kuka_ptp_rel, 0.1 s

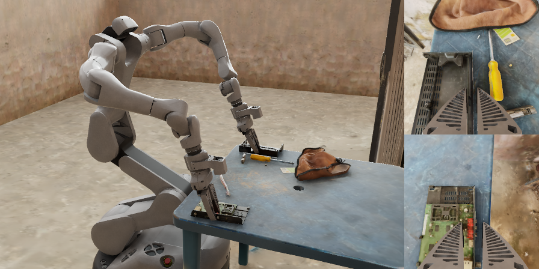R joints 7 -73 -95 -96 116 -49 -32, 540 -374 27, 30 1 -95, 4 -100 0, 41. L joints -40 57 147 -111 -127 10 34, 548 269 30, 44 -2 -90, -6 -100 -1, 20. Camera 956 -1671 824, -32 88 -34, 94 34 0

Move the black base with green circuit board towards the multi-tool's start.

R: GRIP(0.0)
L: GRIP(20.7)
